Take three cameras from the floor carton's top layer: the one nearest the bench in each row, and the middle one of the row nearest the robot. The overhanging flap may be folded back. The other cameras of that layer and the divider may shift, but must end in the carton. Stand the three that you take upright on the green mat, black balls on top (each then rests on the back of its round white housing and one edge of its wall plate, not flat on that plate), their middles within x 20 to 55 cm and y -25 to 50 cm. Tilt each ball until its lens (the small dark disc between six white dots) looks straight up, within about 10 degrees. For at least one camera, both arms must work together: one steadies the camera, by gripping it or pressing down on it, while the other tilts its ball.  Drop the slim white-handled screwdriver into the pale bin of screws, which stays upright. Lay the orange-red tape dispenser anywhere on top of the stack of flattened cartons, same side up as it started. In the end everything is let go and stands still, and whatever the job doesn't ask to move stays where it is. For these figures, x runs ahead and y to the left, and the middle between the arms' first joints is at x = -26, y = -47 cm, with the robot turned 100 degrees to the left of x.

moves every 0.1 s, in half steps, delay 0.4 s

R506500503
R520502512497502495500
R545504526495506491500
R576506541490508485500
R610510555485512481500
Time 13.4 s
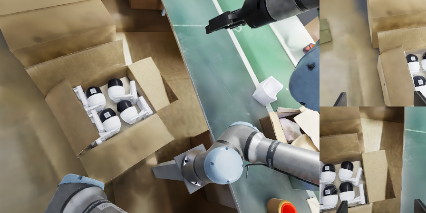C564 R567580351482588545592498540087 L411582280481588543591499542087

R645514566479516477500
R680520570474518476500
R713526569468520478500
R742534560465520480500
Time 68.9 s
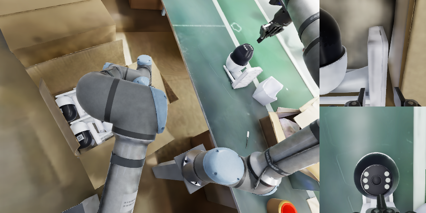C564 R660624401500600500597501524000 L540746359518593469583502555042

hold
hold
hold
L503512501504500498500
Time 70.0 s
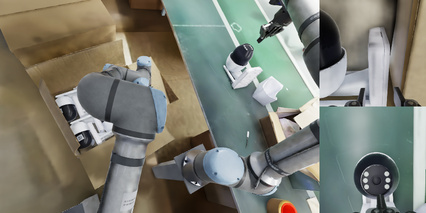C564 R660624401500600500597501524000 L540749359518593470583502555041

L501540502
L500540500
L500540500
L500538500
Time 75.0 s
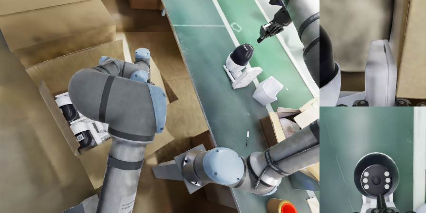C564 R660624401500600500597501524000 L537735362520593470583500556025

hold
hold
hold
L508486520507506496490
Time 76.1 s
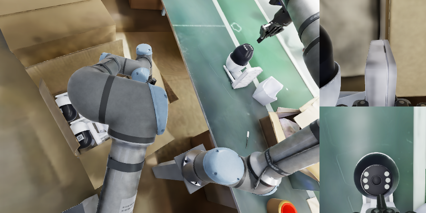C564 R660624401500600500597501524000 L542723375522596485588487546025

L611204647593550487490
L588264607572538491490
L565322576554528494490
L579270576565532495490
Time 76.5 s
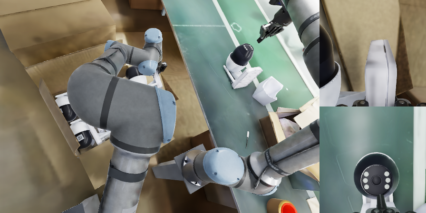C564 R660624401500600500597501524000 L553698394528595512593470523025

L585240571572536496490
L574272558563530496490
L564294545557526497490
L543364525538516498490
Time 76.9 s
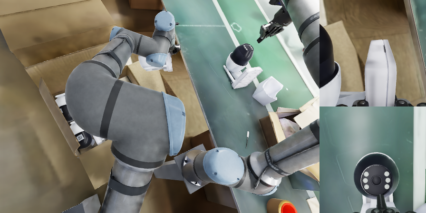C564 R660624401500600500597501524000 L562675405533589531593464503025

L527416513522510500490
L517450507513506500490
L509472504507504501490
L505482502
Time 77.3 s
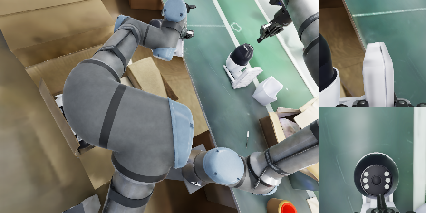C564 R660624401500600500597501524000 L570647412539578549592465481025

L505486502
L504490500
L503494501
hold
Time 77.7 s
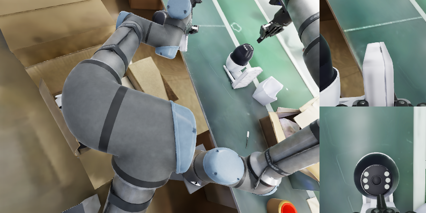C564 R660624401500600500597501524000 L571644412540576551592466479025

hold
hold
hold
hold
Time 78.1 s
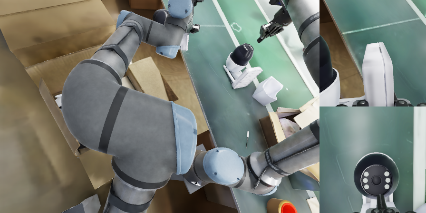C564 R660624401500600500597501524000 L572642413540576551591466477025

L511504508504502498490
L541508530514510493490
L587514558531522486490
L635526576549536481490
L673534580565546477490
L696542564579554474490
L698552533584558476490
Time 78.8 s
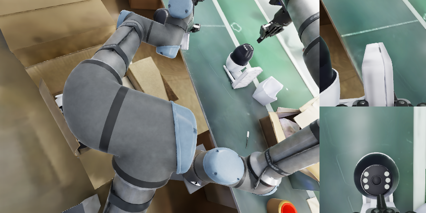C564 R660624401500600500597501524000 L574642415543573553590466474025

L684558498585556478490
L656560470577550482490
L615552462561538486490
L574538465540526490490
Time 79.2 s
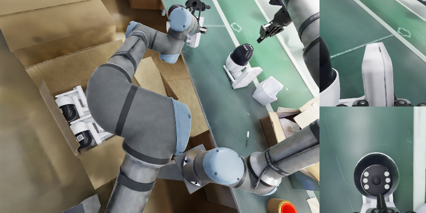C564 R660624401500600500597501524000 L595645425560552561579468448025

L542526476524516494490
L521516484512508498490
L511512492506504499490
L506508495
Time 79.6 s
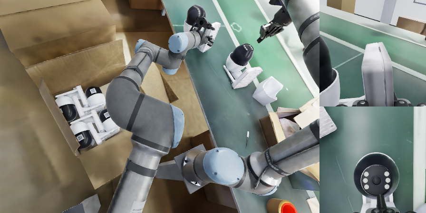C564 R660624401500600500597501524000 L614652422576527559565483426025

L504508498
L502506499
L500504500
hold
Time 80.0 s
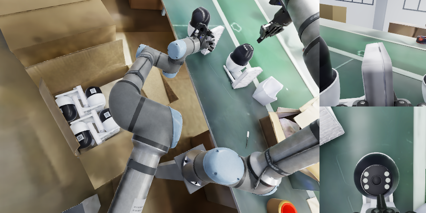C564 R660624401500600500597501524000 L616653421577524559563485423025

hold
hold
hold
L499504498501502497490
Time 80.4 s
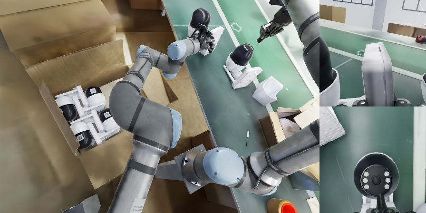C564 R660624401500600500597501524000 L616653420578524558562485423025

L499510498503504496490
L500514496506506495490
L498518496506506495490
L497516499506506495490
L497516499506504495490
L497514499504504495490
L497514499504502495490
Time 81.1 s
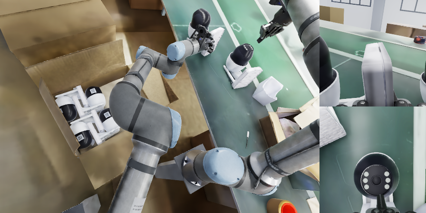C564 R660624401500600500597501524000 L616655420579522557561486422025

L497512499
L497512499503502496490
L497510499
L498510501
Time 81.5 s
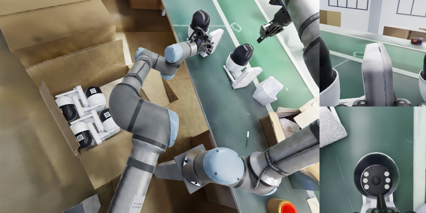C564 R660624401500600500597501524000 L616657420581519556559486420025

L496508502504502498490
L496508502
L496506502
L496508502
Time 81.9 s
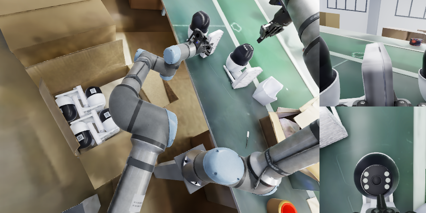C564 R660624401500600500597501524000 L616658419581518555558486420025

L498508501
L498510501
L498512501
L496512502
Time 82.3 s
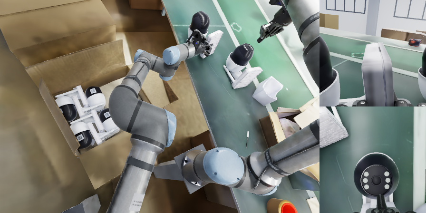C564 R660624401500600500597501524000 L616659419582516555557487419025

L496514502
L496516502
L496516502
L496514502
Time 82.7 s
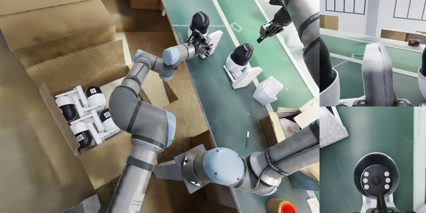C564 R660624401500600500597501524000 L616659419582516555557487419025

L496514502
L496514502
L496514502
L496514502
L496514502
L496514502
L496512502
L497512504
L497512504
L497512504
L497512504
R487500518500496500500 L496512502
R452502568500488500500 L496512502
R394506637500478500500 L496512502
R323512704502466499500 L496512502
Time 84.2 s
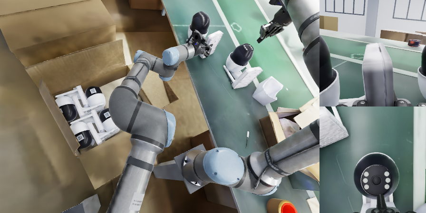C564 R660624401500600500597501524000 L616659419582515555557488419025

R342512676502470499500 L496512502
R286522703500462500500 L497512504
R334518648500472500500 L497510504
R285528667500466500500 L497510504
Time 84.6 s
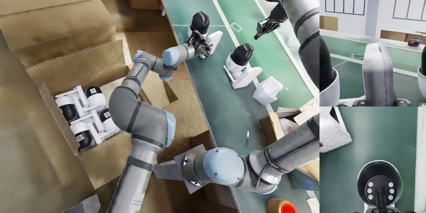C564 R653625411500600500596501529000 L616659419582515555557488419025

R333524622500474500500 L497510504
R293532631500470500500 L496510502
R283538621500468500500 L496510502
R326530594500476500500 L496510502
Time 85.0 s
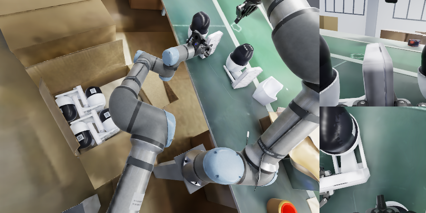C564 R627627436500600500590500544000 L616659419582515555557488419025

R353526573500480500500 L496510502
R403518544500488500500 L497510504
R442510526500492500500 L497510504
R469506514 L497510504
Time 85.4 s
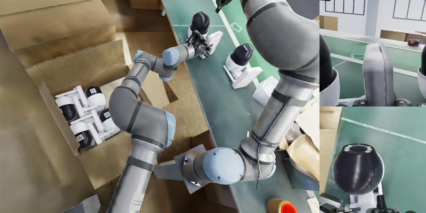C564 R606631449500600500584500554000 L616659419582515555557488419025

R483504507 L497510504
R493502504 L497510504
R496500502 L497510504
L496510502
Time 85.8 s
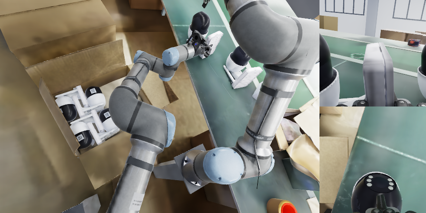C564 R595633454500600500582500558000 L616659419582515555557488419025

L496510502
L496510502
L496510502
L497510504
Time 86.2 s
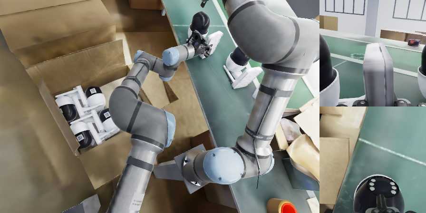C564 R594633455500600500581500558000 L616660419582515555557488419025

L497508504
L496508505
L496508505
R500508509500510500500 L496508505
R502516517500520500500 L497508504
R500524522500526500500 L497508504
R501530524500528500500 L497510504
R502536521500526500500 L496510502
R502540517500522500500 L496510502
R504542512500516500500 L496510502
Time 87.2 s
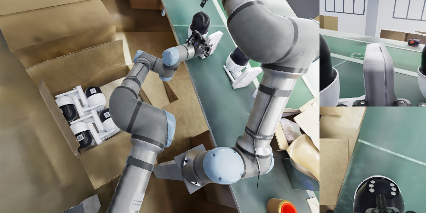C564 R594634456500600500584500555000 L616660419582516555557488419025

R504546507500512500500 L496510502
R505538497500506500500 L497508504
R505526493 L497508504
R507516487 L497508504
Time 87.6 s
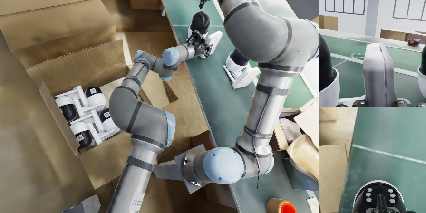C564 R594638458500600500589500546000 L616660419582515555557488419025

R509506486 L497508504
R510490481 L496508502
R513482477 L496508502
R510482481 L496508502
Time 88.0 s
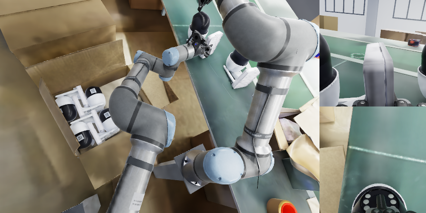C564 R595643458500600500590500544000 L616660419582515555557488419025

R512480476 L496508502
R515478472 L496508505
R517480468 L496506505
R518480466 L496506505
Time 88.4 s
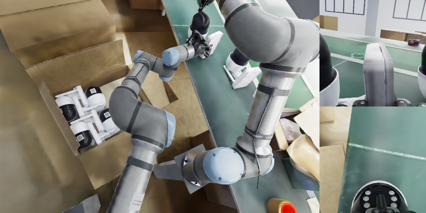C564 R596641456500600500590500543000 L616660419582516555557488419025

R520484465 L496506505
R519488463 L496506505
R519492463 L496506505
R518496466 L496506505
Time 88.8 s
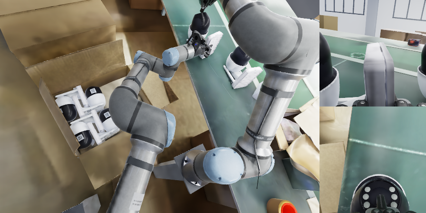C564 R597639453500600500590500543000 L617660419582516555557488419025

R517500468 L496506505
R515502469 L496506505
R514504475 L496506505
R511506478 L496506505
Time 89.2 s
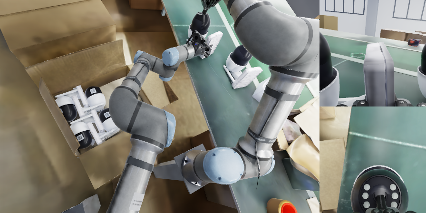C564 R600638448500600500590500543000 L617660419582516555557488419025

R508504485 L496506505
R506504490 L496506505
R503494494 L495508503
R503486496 L495508503
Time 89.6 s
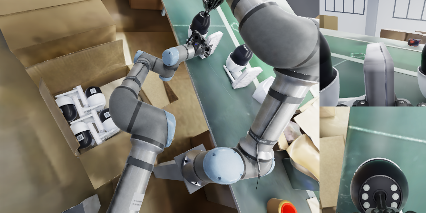C564 R601638445500600500590500543000 L617660419582516555557487419025

R501476497 L495508503
R501466497 L495508503
R500460500 L496506505497500499514
R500458500 L496506505497500499513
